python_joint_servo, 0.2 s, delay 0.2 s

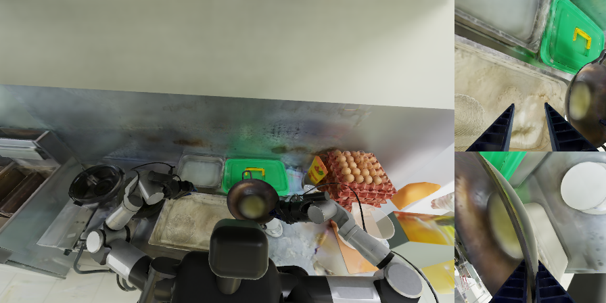R joints 26 -106 -39 -127 -126 49 -27, 333 -204 250, 34 52 -79, -48 -63 -61, 10. L joints -46 76 2 -120 95 89 18, 394 198 320, 46 -40 -79, 22 -82 53, 42. Camera -79 -3 1144, 68 4 -73, 6 -100 0
right.servo_j([0.457, -1.846, -0.681, -2.208, -2.199, 0.852, -0.479])
right.gripper.move(0.010)
left.servo_j([-0.800, 1.328, 0.032, -2.098, 1.662, 1.555, 0.308])
left.gripper.move(0.042)

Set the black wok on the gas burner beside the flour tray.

right.servo_j([0.535, -2.160, -0.672, -2.101, -2.458, 0.658, -0.657])
right.gripper.move(0.000)
left.servo_j([-0.872, 1.324, -0.025, -2.065, 1.720, 1.552, 0.197])
